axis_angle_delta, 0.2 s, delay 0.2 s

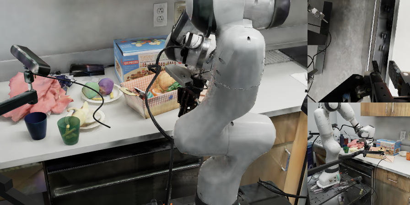R 398 -34 274, 1 27 -96, 98 18 6, 20. Camera -766 389 1016, 84 -23 -49, -26 -97 0

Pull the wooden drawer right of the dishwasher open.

position: -1.3 -6.2 -1.3; rotation: -0.10 -0.99 -0.06 6.6; gripper: 2.1
